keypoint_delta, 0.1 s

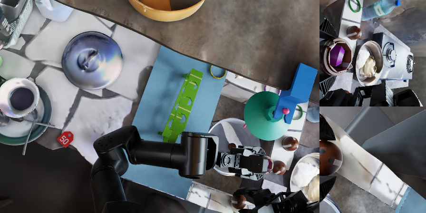R 449 1154 -221, -48 87 -15, -30 0 95, 59. L 475 995 -64, 85 51 -11, -14 2 -99, 60. Camera 1380, 12 98 13, 99 -12 0

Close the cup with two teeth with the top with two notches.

R499488500489501540514501461 L500500500506499541494501459
